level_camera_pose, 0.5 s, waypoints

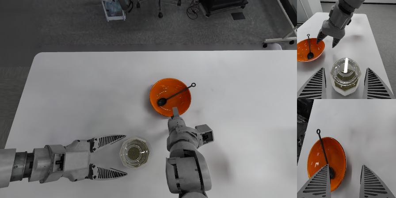R 124 614 131, 12 84 52, 22 49 -84, 84. L -87 505 -14, 73 67 7, 9 0 -100, 107. Camera 705, 0 94 34, 100 0 0
R531654283512584552522549416084 L478626247573567507509500400107

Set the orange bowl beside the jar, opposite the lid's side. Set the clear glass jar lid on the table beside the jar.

R532659286512584553522550416046 L483631247574567507509500400099
